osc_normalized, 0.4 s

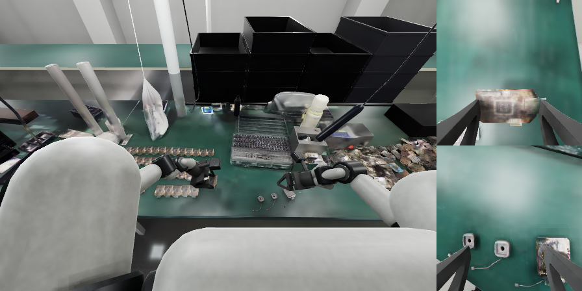R 434 -220 83, 33 47 -82, 30 -87 -38, 68. L 443 89 83, -1 -61 -79, -100 5 -2, 54. Base. Camera 66 61 694, 69 0 -72, 0 -100 0

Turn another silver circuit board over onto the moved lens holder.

[0.008, 0.249, 0.063, 0.446, 0.089, -0.088, -0.56, -0.003, -0.133, 0.062, -0.418, 0.009, 0.027, 0.03, 0.000, 0.000, 0.000]
